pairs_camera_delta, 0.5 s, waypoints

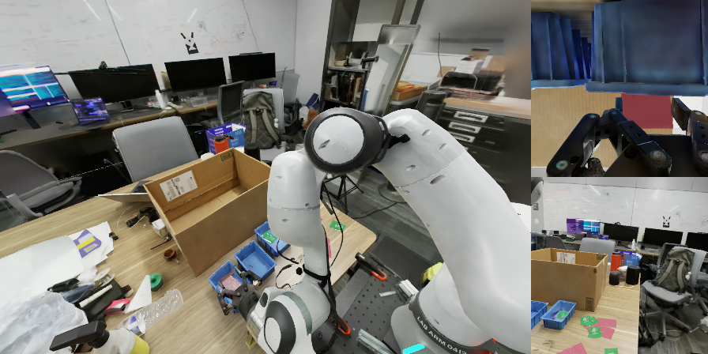R -123 339 658, -63 -22 74, -75 40 -52, 57. Camera 738, -5 -81 -59

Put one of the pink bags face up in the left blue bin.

position x=-2 y=+4 z=+3 rotation rx=+0.8 ry=+0.3 rz=-0.8 grip=-39
